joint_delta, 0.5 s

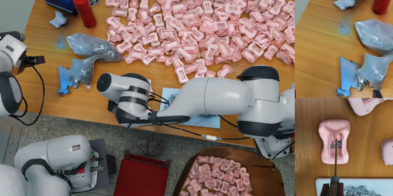R joints 87 45 -19 -75 10 95 -8, 178 130 110, -6 -37 -93, 97 -24 3, 13. L joints 3 -65 7 -160 4 123 6, 345 531 388, 48 1 -88, 0 -100 -2, 90. Camera -94 159 1179, 28 -5 -96, -16 -99 0

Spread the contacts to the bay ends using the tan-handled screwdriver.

R496520501517503498498487
